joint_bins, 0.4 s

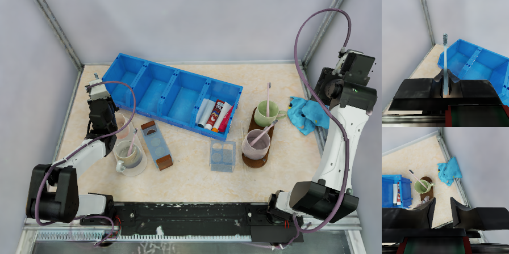R joints -22 77 94 -60 1 0, 310 -432 315, 67 -28 -69, -38 -92 0, 42. L joints -7 75 34 36 -28 -3, 408 331 202, 93 35 -9, 35 -94 0, 9. Camera -159 -26 964, 49 2 -87, 0 -100 -3

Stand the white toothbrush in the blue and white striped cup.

128 128 128 128 128 128 126 124 145 106 167 122 128 0
